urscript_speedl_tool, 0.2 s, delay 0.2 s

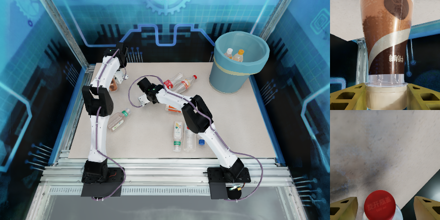R -67 814 599, 1 75 67, -52 -57 64, 54. L -353 691 668, -70 64 31, -42 -1 -91, 36. Camera 852, 0 86 50, 100 1 0

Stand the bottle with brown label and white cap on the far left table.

speedl(in_tool([-0.003, 0.002, 0.001, -0.01, -0.02, 0.01]), a=5) # right
rq_move(105) # right
speedl(in_tool([0.006, 0.003, 0.009, -0.04, -0.01, 0.01]), a=5) # left
rq_move(255) # left
